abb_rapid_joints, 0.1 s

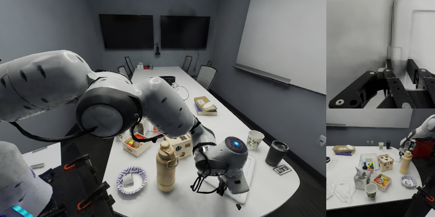R joints -33 73 0 -71 17 152 35, 631 -399 16, 21 3 -98, 97 12 21, 30. Camera 158 -478 657, 61 64 -46, 72 -69 0
MoveAbsJ [-33.4,72.6,0.1,-70.8,16.6,152.4,34.6], vmax, fine, tool0;
g_MoveTo 29.6;

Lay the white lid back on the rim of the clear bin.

MoveAbsJ [-33.6,72.3,0.3,-71.5,16.6,152.7,34.1], vmax, fine, tool0;
g_MoveTo 0.0;
